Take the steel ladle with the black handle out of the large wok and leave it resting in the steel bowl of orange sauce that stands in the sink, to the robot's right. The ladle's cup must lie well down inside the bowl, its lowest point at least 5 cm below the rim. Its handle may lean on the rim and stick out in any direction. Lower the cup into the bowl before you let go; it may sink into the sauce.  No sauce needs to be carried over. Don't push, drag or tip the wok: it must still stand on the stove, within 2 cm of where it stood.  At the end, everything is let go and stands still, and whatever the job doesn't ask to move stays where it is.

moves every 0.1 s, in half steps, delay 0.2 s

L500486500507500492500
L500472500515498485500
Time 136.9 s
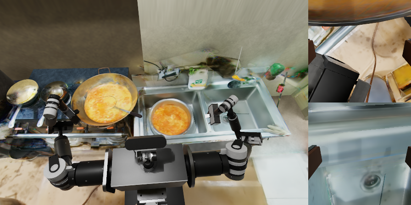C558 R602804398500597524498476597074e652793352 L362760374498600501576502435074e323756361

L496440498521498479500e440448474
L494412496524498476500e428424469
L518410501519482483500
L550416505515472489500
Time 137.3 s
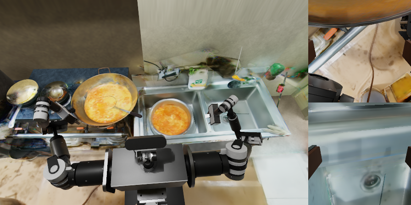C558 R602804398500597524498476597074e652793352 L362748373514598516577499437074e318748360

L577454511510462497500
L599492517504452500500e543430541
L605502517502450502500
L605500515504450502500
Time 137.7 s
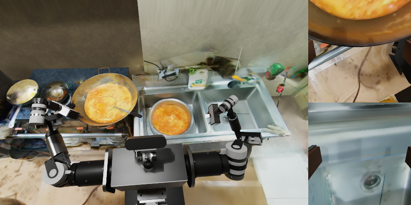C558 R602804398500597524498476597074e652793352 L379737376512596527593499463074e321731365

L605500515504450502500
L605500515502450502500
L607500515502452502500e615446542
L607500515502452502500e622454534
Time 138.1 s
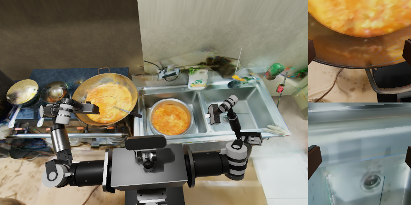C558 R602804398500597524498476597074e652793352 L402738379499595531600500504074e340716374

L609500515502450500500
L607500515504450500500
L607502513502450502500
L607502513502450502500
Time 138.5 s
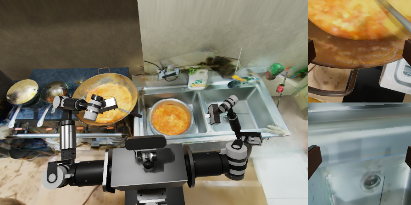C558 R602804398500597524498476597074e652793352 L426738383486595529591500542074e365705380

L601500513502454502500
L593500512502458502500
L570500509502468500500
L548500505502478500500
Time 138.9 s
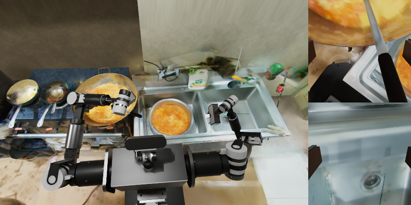C558 R602804398500597524498476597074e652793352 L449738386475594523569500572074e387697379

L522500503500490500500
L504500500e498484494
Le496484496
hold
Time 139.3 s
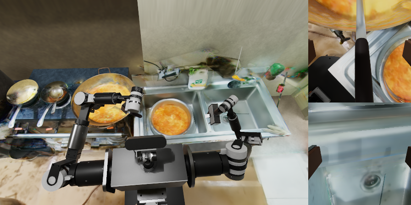C558 R602804398500597524498476597074e652793352 L455739387474594521562500578074e396695377

hold
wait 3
L502520500500498500490
L502538500502498500490
L502556500502498500483
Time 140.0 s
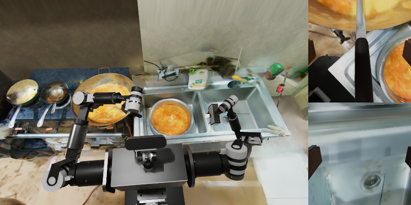C558 R602804398500597524498476597074e652793352 L455740387473594521562500579068e396695377

L502568500500496500485e494518506
L498562502498496500489e490510505
L492550505500498502493
L491542507
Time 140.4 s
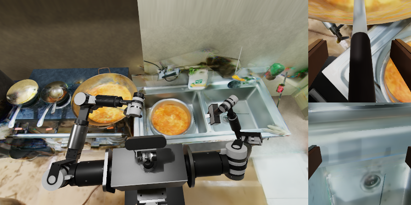C558 R602804398500597524498476597074e652793352 L455753387473594521560500580048e394699379

L492532505
L496516502500498500460
L500504502500498500460e496490498
L500500502500500500477e496488498
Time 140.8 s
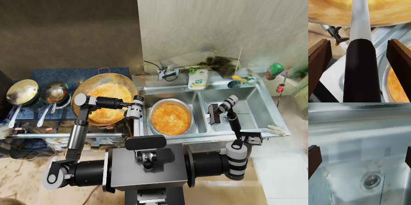C558 R602804398500597524498476597074e652793352 L454760388472594521560500580023e393702380

L498500500500500500479
L500500500500500500479
L500500500500500500479
hold
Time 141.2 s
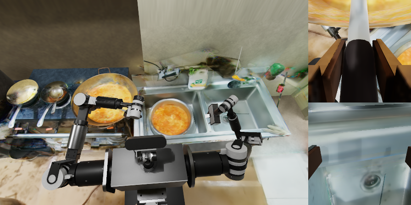C558 R602804398500597524498476597074e652793352 L454760388472594521560500580021e392701380

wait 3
L488478497500504500490
L476458496500510498490
L460438497500514498490
L448422496500518500490
L442420502500520500490
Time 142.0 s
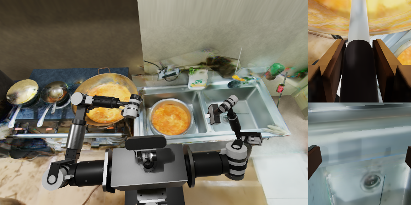C558 R602804398500597524498476597074e652793352 L448751387474594522565500576022e386697379

L435424508500520500490e431462487
L448420502502518500490
L462414495502516498490
L478432495500512498490
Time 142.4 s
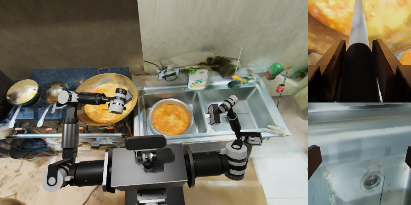C558 R602804398500597524498476597074e652793352 L436734388478594526576500565021e375689377

L488450493500506500490
L496474496
L500494500
hold
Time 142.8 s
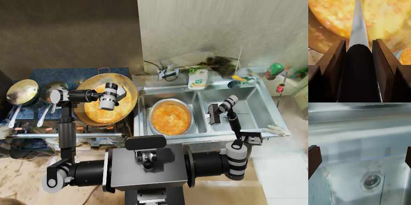C558 R602804398500597524498476597074e652793352 L433723386480594528580500560021e371682374

hold
Le489476487
Le480450473
L498496502e480444467
L498498500e481440461
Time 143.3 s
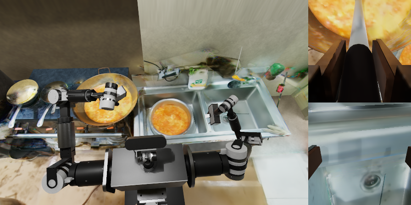C558 R602804398500597524498476597074e652793352 L433723386480594527580500560021e369678371

Le481434455
Le482428447
Le484424441
Le488424437
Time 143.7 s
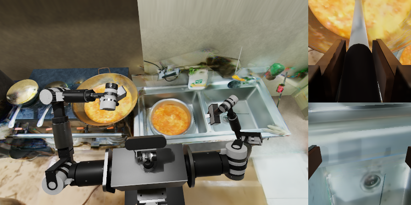C558 R602804398500597524498476597074e652793352 L433723386479594528580500560021e367668365

Le492424433
Le497426430
L498498504e501432432
hold
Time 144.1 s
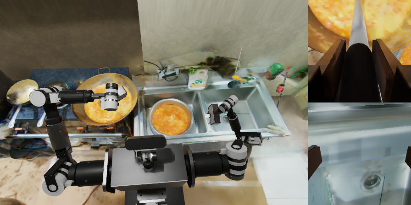C558 R602804398500597524498476597074e652793352 L433723386479594528580500560021e366658357

hold
hold
hold
hold
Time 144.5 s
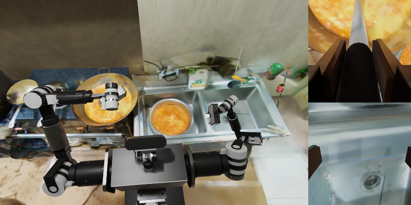C558 R602804398500597524498476597074e652793352 L433723386479594528580500560022e366653352

hold
hold
L507476492502504500490
L513454485502506500490
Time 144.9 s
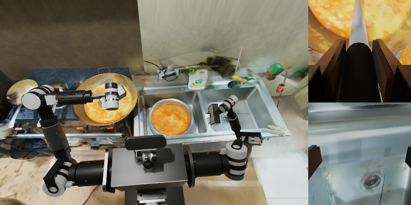C558 R602804398500597524498476597074e652793352 L433723387480594528580500560022e367651349

L524424478506512502490
L530400470508516505490
L541398461508526505490
L549402455508536503490
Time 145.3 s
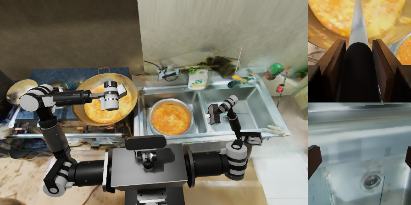C558 R602804398500597524498476597074e652793352 L437706382480592533585500553022e370646344

L555436460504544500490
L558466466502552500490
L554484480502552500490
L551498489502552500490
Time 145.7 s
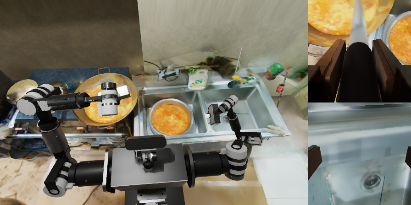C558 R602804398500597524498476597074e652793352 L449692373492591541598499520022e373642339

L552512502500554500490
L555520514498552500490
L560554526498548502490
L566584533498544502490
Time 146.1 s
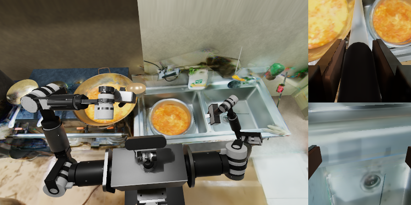C558 R602804398500597524498476597074e652793352 L461693373509591541598499479022e374648346

L558600528496532502490
L552608526496522502490
L550610525496520504490
L549612523496518504490
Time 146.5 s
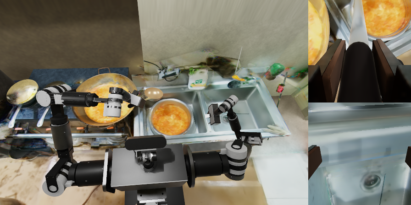C558 R602804398500597524498476597074e652793352 L474714380519592536589500454022e378659358

L549612523496518502490
L548610525496520502490
L548608525496518504490
L548608525496516504490
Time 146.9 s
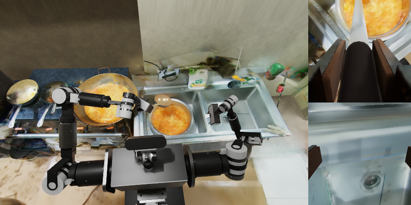C558 R602804398500597524498476597074e652793352 L485738385522593530581500441022e386673368

L541608523498514502490
L533606518498512502490
L523604512496508502490
L518602507498504502490
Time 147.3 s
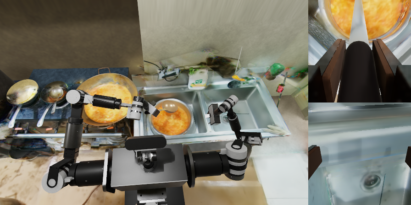C558 R602804398500597524498476597074e652793352 L495761391524594526574500433022e393687375

L510598505
L504594502498502502490
L502592500
L500592500
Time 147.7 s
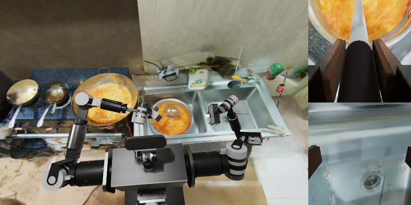C558 R602804398500597524498476597074e652793352 L497783392523594524572500431022e397699378

L492586493498500502490
L487582487496500504490
L477574478496498504490
L468566472496498504490
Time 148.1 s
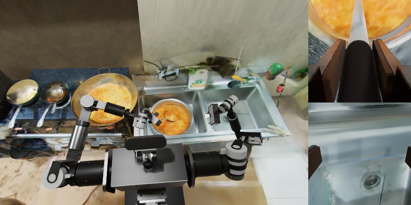C558 R602804398500597524498476597074e652793352 L496802391522595522572500431022e398708380

L470562472496500506490
L472560472494500506490
L477550478e490538505
L483542483
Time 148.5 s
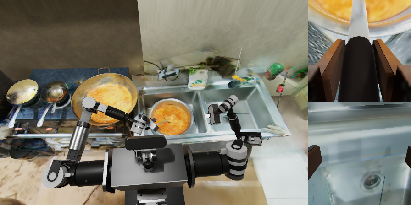C558 R602804398500597524498476597074e652793352 L490815385519596519572500431022e397715381

L487536485
L489532489
L494518494
L498504498
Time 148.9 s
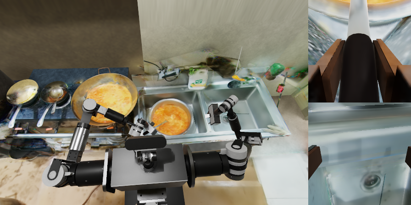C558 R602804398500597524498476597074e652793352 L487823382519596519572499431022e396721382

hold
hold
L498500500500500500516
L498500500500500500516
L500500500500500500508
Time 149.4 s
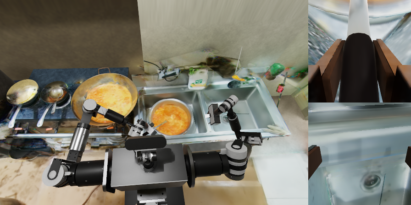C558 R602804398500597524498476597074e652793352 L487824381519596519572499431029e396722382

hold
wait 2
L502478502
L504456504
L516430499500500500508
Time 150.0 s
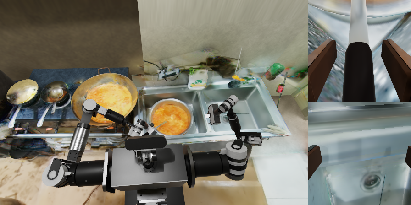C558 R602804398500597524498476597074e652793352 L487822381518597519573499431038e396719382

L526412494500500500509
L537416484500502500522
L544422475500502500519
L536442478502502500513e529478490
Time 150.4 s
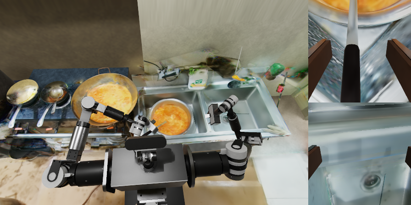C558 R602804398500597524498476597074e652793352 L492805380518597518573499431060e398711381

L525460486502502500509e518490493
L513482493
L502496498
hold
